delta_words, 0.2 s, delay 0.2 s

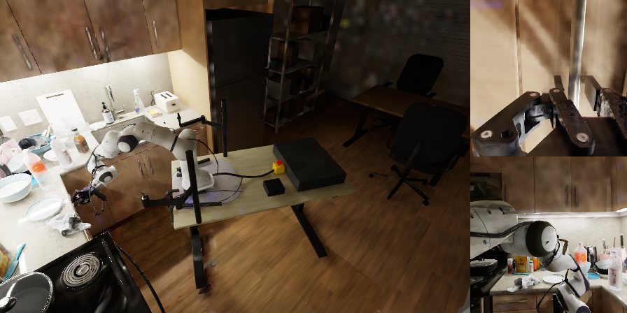R -1084 1204 1075, -66 33 -68, -24 -95 -22, 30. Camera 1117, 0 60 80, 100 0 0

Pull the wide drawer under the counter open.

R right 12 down 2 away 9 tipaway 1 tipright 2 close 30
